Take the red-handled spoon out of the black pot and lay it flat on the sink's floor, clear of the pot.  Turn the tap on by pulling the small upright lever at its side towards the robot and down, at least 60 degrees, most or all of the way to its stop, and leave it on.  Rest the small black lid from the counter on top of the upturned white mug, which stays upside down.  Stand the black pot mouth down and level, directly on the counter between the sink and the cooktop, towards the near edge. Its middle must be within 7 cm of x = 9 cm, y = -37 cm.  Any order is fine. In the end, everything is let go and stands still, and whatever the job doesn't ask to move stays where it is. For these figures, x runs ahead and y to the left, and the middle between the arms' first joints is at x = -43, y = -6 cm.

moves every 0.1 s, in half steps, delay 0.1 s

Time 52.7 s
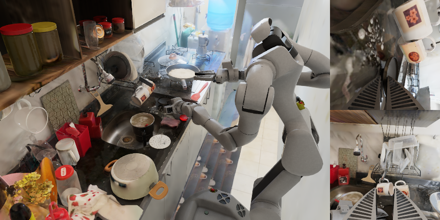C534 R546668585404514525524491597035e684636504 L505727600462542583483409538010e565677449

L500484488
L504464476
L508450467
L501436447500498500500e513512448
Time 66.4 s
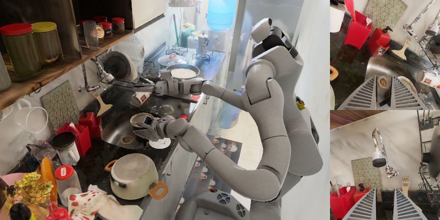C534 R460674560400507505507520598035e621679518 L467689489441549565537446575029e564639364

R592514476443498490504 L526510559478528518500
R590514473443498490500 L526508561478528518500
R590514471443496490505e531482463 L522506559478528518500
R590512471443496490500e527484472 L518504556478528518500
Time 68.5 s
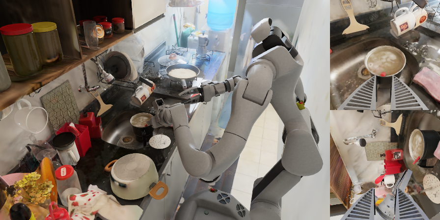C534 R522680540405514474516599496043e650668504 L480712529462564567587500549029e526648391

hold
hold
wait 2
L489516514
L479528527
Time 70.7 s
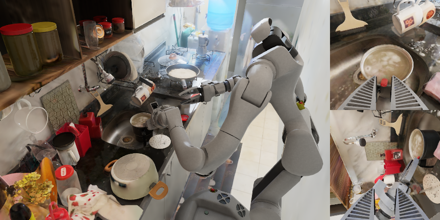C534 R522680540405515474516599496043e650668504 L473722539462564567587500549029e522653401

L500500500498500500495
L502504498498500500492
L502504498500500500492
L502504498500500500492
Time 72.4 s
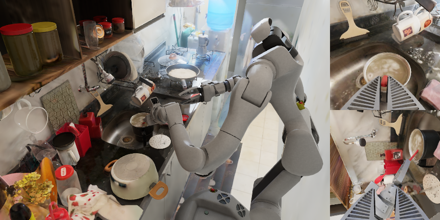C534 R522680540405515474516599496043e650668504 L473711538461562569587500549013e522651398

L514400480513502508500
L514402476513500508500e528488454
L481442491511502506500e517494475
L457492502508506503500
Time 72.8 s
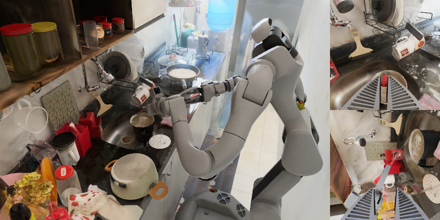C534 R522680540405515474516599496043e650668504 L473690535459552575588501548013e525647391

L455502502
L454510506
L445524512502502500500
L437524513
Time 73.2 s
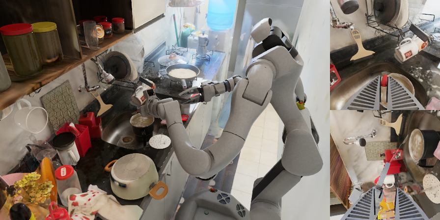C534 R522680540405515474516599496043e650668504 L463694536460551576589501546013e524646391

L443532510504502503500
L452544510
L464540508
L472542507
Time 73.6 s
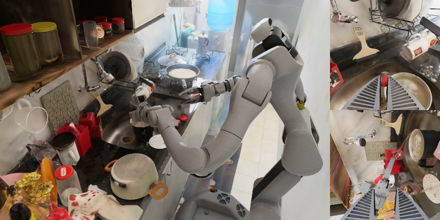C534 R522680540405515474516599496043e650668504 L453703537460550577589501546013e522647395

L477554506
L481552505e509524518
L483552505e509526520
L489564506
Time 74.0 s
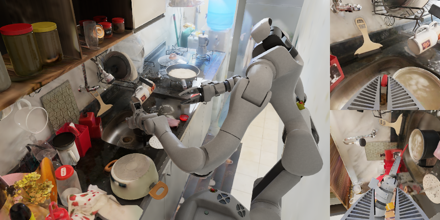C534 R522680540405515474516599496043e650668504 L449713538459549577589502546013e522650398

L491562504
L497552493
L505550485
L512554476491500494500
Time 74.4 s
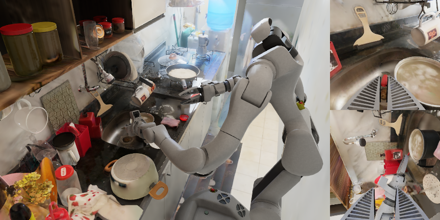C534 R522680540405515474516599496043e650668504 L448725537460549577589501546013e522653401

L517554473482500489500
L515548472472500485500
L515548470466500484500
L510542475466500484500
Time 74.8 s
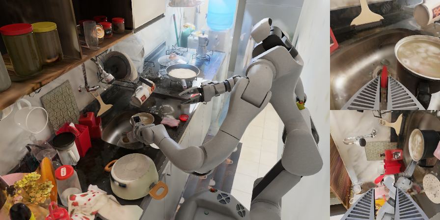C534 R522680540405515474516599496043e650668504 L451736531464563569589501546013e521652403

L509542481467500482500
L507542485469500482500
L505532493474500487500e470492564
L505526497479500490500e478492557
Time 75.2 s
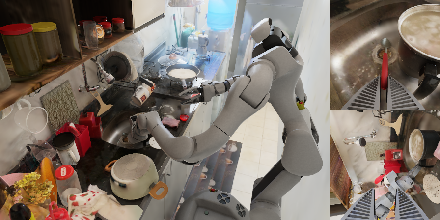C534 R522680540405515474516599496043e650668504 L453746526473581552589501546012e513649412

L506514501489500492500
L502510500491500494500
L505516497489500494500
L504516499489502494500
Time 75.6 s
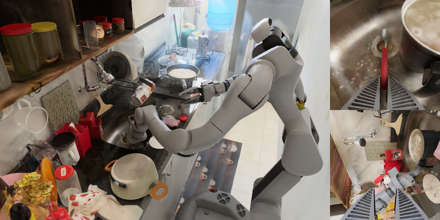C534 R522680540405515474516599496043e650668504 L454750525477587544589500546012e510647420

L502512498491502494500
L500508500492500497500
L500508498492500497500
L502510498492500497500
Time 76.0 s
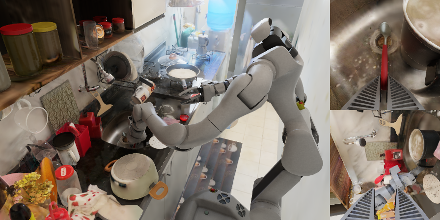C534 R522680540405515474516599496043e650668504 L454753524481590538589500545012e508645426

L502510498492500497500
L504508499494500497500
Le490486508
Le491488503
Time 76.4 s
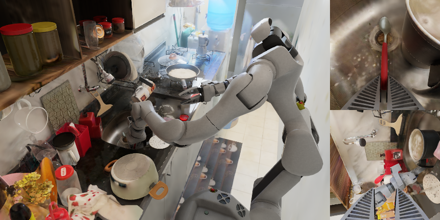C534 R522680540405515474516599496043e650668504 L455755524482592535589500545012e507644430

L492494501500500502514
L494494501500500502514
L498498502500500500509
hold
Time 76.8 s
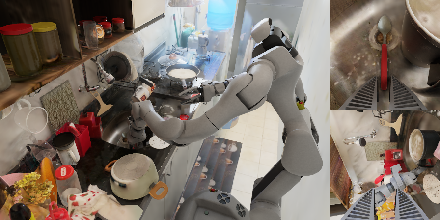C534 R522680540405515474516599496043e650668504 L454755524482592535589500545024e506642430

hold
L504498503
L502498502
hold
hold
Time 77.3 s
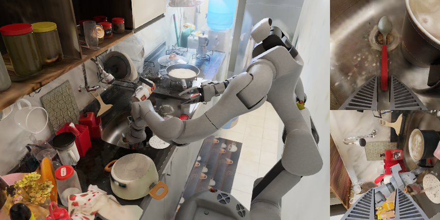C534 R522680540405515474516599496043e650668504 L454754524482592535589500545025e506642430

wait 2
L500488500
L500476502502502500500
L494444501508506503500
L492418497509508504500
L491404492513510504505
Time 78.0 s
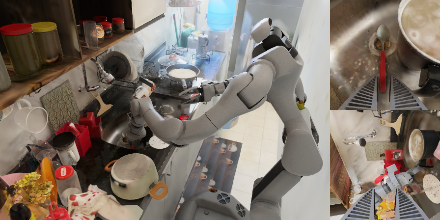C534 R522680540405515474516599496043e650668504 L454746525482591539590499543025e505640426

L493396495515514507505
L497402491517516507507
L503406492521516508506
L523436488521516510508
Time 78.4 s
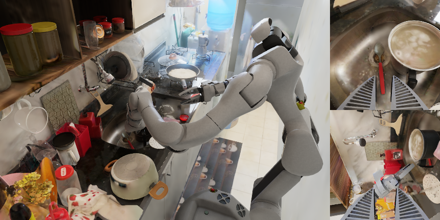C534 R522680540405515474516599496043e650668504 L455726526484584551594498533032e505635412

L548466482519516507506e530482414
L573498479519516505507e542492414
L578512475521516508505
L567520477513514504505
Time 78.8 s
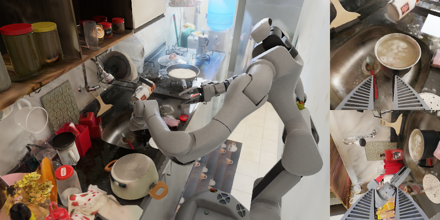C534 R522680540405515474516599496043e650668504 L467719524487573567598500520042e511632396

L544518479508508503500
L518508491
L505504495
hold
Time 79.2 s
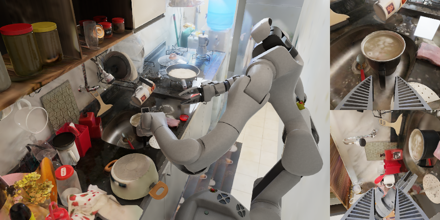C534 R522680540405515474516599496043e650668504 L473722521489571570599500516044e516632390

L496498499
L496498499
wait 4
L493520517500502500494
L488536532500504500494
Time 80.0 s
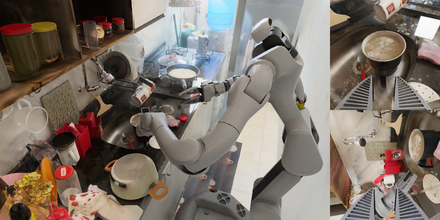C534 R522680540405515474516599496043e650668504 L472722522488571570599501516043e515632390

L492526531
L493518529
L495522526
L499522526
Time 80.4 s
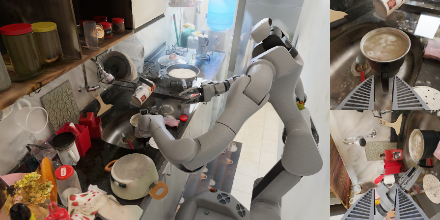C534 R522680540405515474516599496043e650668504 L470729526489571570599501515038e514636395

L499512518
L500510514
L500510514
L502510513
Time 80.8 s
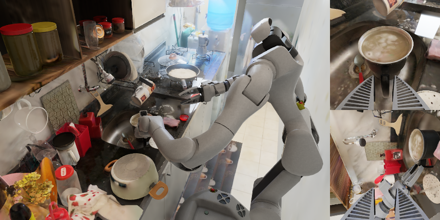C534 R522680540405515474516599496043e650668504 L469732530489571570599501515038e513639399

L502508513
L502508511
L500508510
L500508510
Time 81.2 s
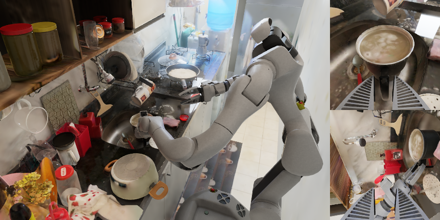C534 R522680540405515474516599496043e650668504 L469733531489571570599501515038e512640401

L503506509
L503504507
L502502502
L500500502500502498461
